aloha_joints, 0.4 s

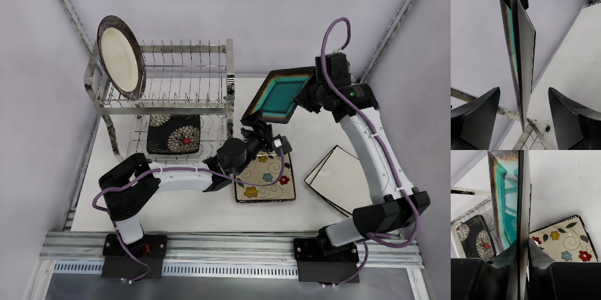R joints 17 85 99 -56 7 46, 371 -189 326, 74 10 -67, -32 -82 -47, 8. L joints -61 101 58 50 -22 54, 331 -98 270, 77 -63 8, -34 -52 -79, 60. Camera -176 8 968, 50 2 -87, 2 -100 0
[-1.063, 1.759, 1.010, 0.869, -0.377, 0.941, 0.67, 0.303, 1.487, 1.721, -0.979, 0.122, 0.797, 0.09]

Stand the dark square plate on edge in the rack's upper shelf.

[-1.024, 1.896, 1.195, 0.799, -0.338, 0.929, 0.67, 0.303, 1.487, 1.721, -0.980, 0.122, 0.797, 0.00]
